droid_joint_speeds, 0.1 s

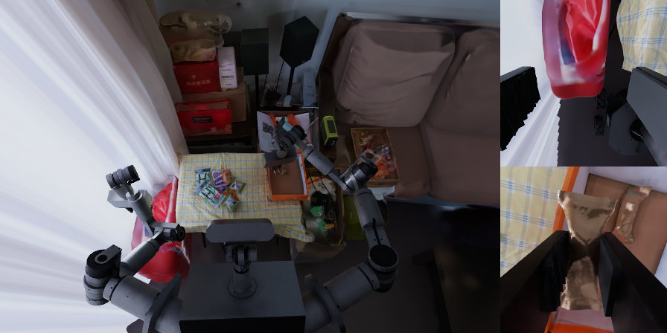R joints 14 61 40 -59 53 90 33, 563 -165 120, 20 4 -98, 21 -98 0, 22. L joints 0 93 -116 -106 41 148 25, 354 443 148, 2 0 -100, -2 -100 -1, 72. Camera -88 -15 1307, 48 -2 -88, -4 -100 0

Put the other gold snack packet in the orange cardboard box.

[0.04, -0.17, 0.12, 0.39, -0.02, -0.09, -0.12, 0.75, 0.00, 0.00, 0.00, 0.00, 0.00, 0.00, 0.00, 0.00]
